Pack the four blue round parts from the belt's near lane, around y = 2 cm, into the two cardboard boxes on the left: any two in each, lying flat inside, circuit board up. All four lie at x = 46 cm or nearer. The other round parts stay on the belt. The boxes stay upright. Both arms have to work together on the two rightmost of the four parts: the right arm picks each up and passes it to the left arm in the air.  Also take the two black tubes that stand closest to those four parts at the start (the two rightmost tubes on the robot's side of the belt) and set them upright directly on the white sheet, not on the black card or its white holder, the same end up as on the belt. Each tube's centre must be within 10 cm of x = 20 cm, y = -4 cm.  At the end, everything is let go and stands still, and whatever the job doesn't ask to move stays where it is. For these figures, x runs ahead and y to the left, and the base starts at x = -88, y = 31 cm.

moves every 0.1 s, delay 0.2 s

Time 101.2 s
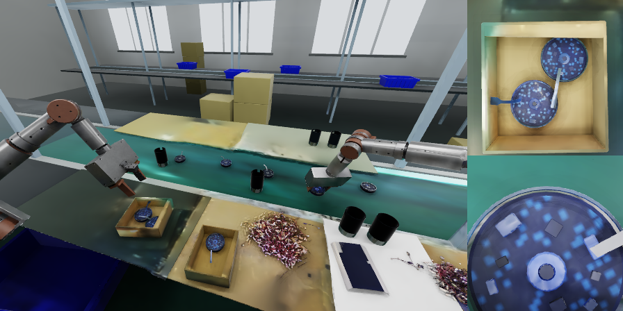C532 R583646407499591542600500503066e637555327 L412613373542591497493500400071e339583322 E500532

R386485458499495500500e427496515
R381484445499495500500e419495509
R384483432499495500500e415495501
R392483422500495500500e415495492
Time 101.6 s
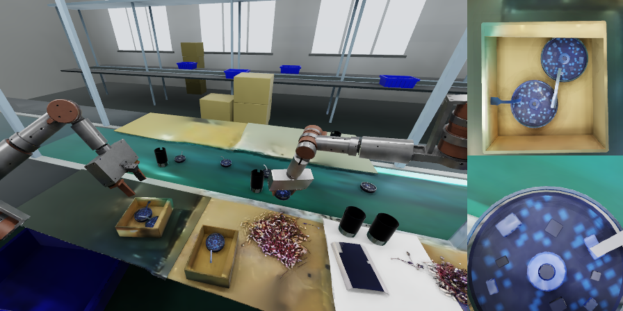C532 R539640393496592540600501507066e610553333 L412613373542591497493500400071e339583322 E500532

R404485417501496500500e419496484
R418487415502496499500e424498478
R434489419502497499500e434499475
R451492430502498500500e448499476
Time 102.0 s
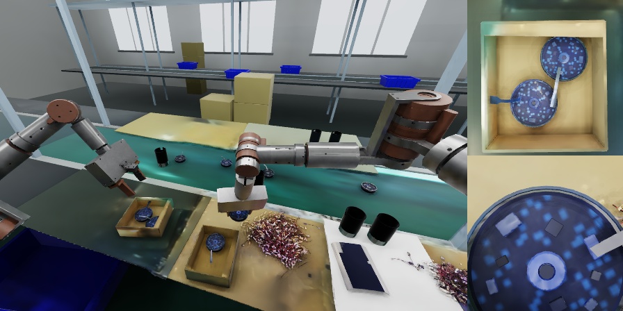C532 R495633359495592540599500512066e575552330 L412613373542591497493500400071e339583322 E500532

R466494446502497501500e463499480
R481496469e480499488
R493499489e492500495
R499500498
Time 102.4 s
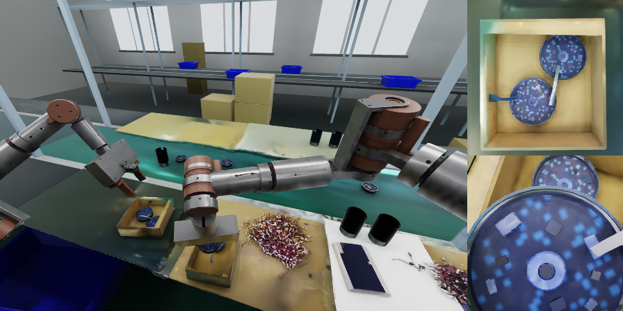C532 R476630333494590542599500515066e555551321 L412613373542591497493500400071e339583322 E500532

hold
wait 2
R500505501500499500509
R500511500500498500500
R500513500500498500500
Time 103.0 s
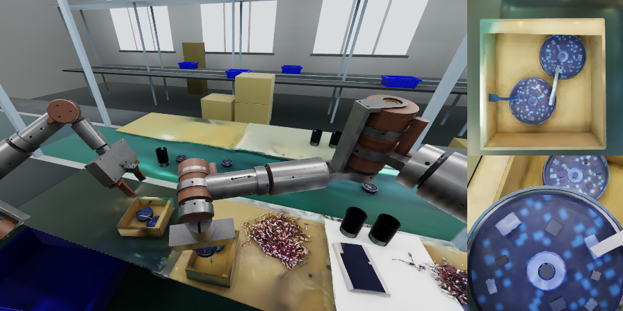C532 R475630331493590542599500515066e554552320 L412613373542591497493500400071e339583322 E500532

R500513500500497499500
R500513499e501517503
R500513499500498500500e503519504
R499514498499497501500
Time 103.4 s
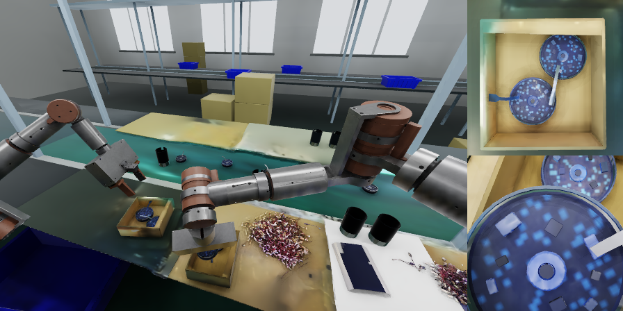C532 R475635332493590543598499518067e554555321 L412613373542591497493500400071e339583322 E500532

R500513500500497500500
R500514500
R500514499
R500513499e502516501
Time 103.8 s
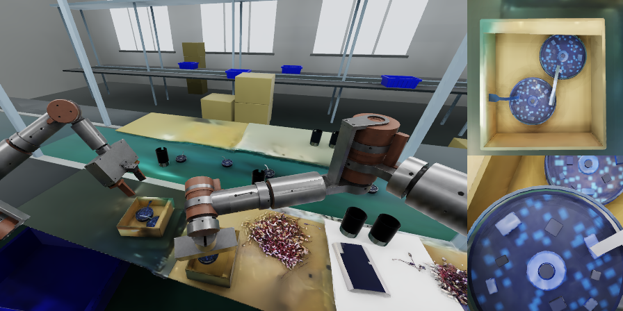C532 R475641332491590542598499522067e555561322 L412613373542591497493500400071e339583322 E500532

R500513499e502518502
R500513498
R500512499
R500511500
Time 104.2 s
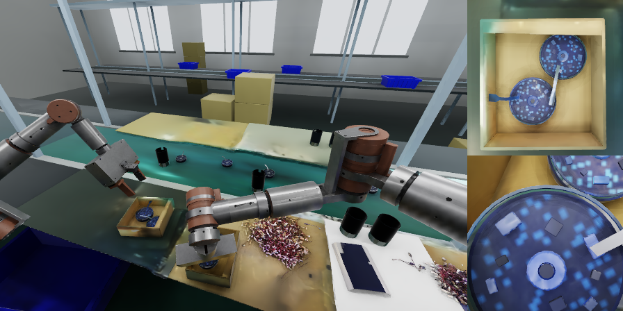C532 R475647331491590542597499523067e555566322 L412613373542591497493500400071e339583322 E500532

R500511500
R500509500e503515501
R500508499e503516501
R500505498499499500514
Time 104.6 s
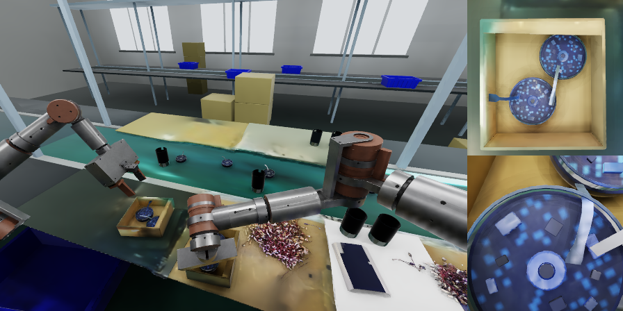C532 R475651332491590543597499523067e555570322 L412613373542591497493500400071e339583322 E500532

R500501499499499500505
hold
hold
hold
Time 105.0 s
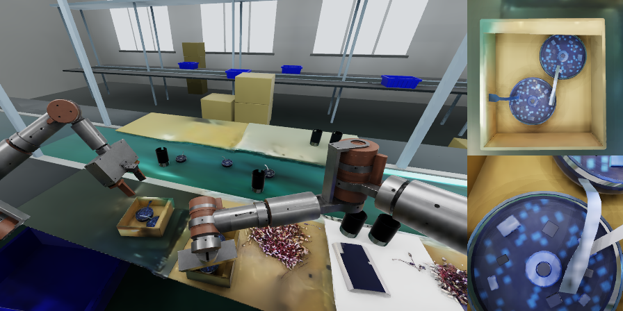C532 R475653332491590542597499523071e555573322 L412613373542591497493500400071e339583322 E500532

hold
R500489500
R500478500501501499500
R500462501
R500450501500499501500
R504447506e511475506
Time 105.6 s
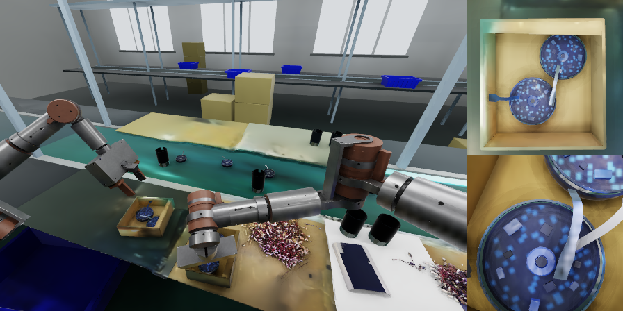C532 R475647331492590542597498522071e555569322 L412613373542591497493500400071e339583322 E500532

R509448510e513476506
R510449511
R511448512
R506470508
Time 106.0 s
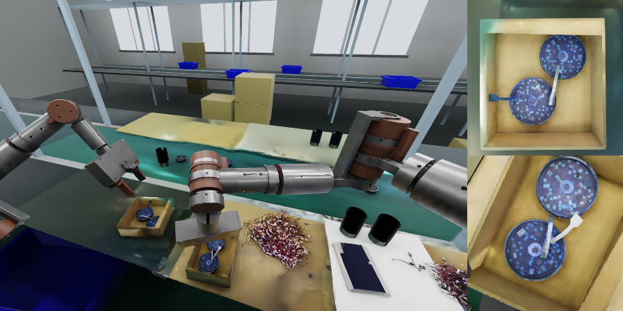C532 R478625333491590542597499523071e559559324 L412613373542591497493500400071e339583322 E500532

R501492503
hold
hold
hold
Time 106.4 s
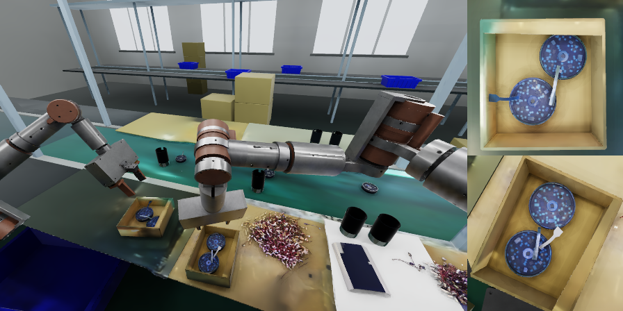C532 R480614336490590542597500523071e562552325 L412613373542591497493500400071e339583322 E500532

hold
hold
hold
hold
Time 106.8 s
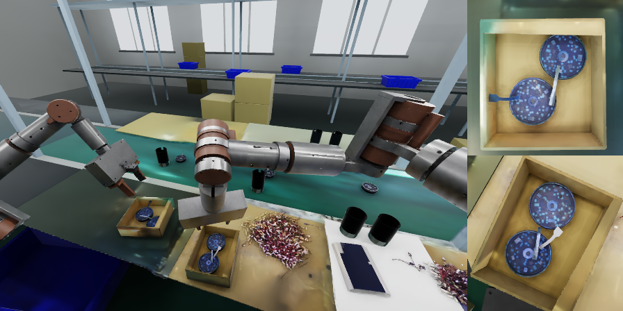C532 R480614336490590542597500523071e562552325 L412613373542591497493500400071e339583322 E500532

hold
hold
hold
hold
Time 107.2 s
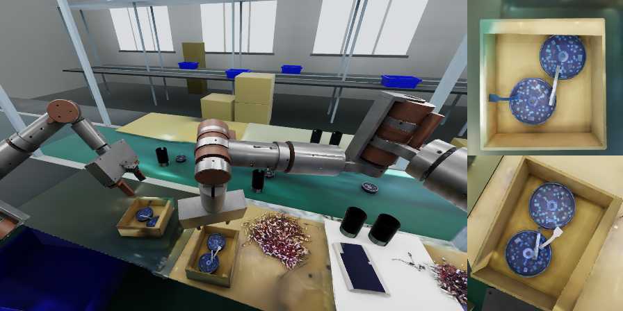C532 R480614336490590542597500523071e562552325 L412613373542591497493500400071e339583322 E500532

hold
hold
hold
hold
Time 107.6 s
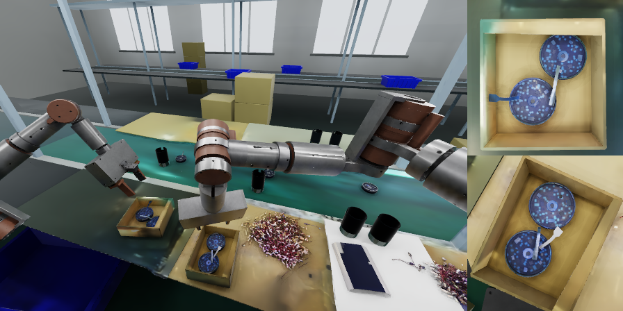C532 R480614336491590542597499523071e562552325 L412613373542591497493500400071e339583322 E500532

done
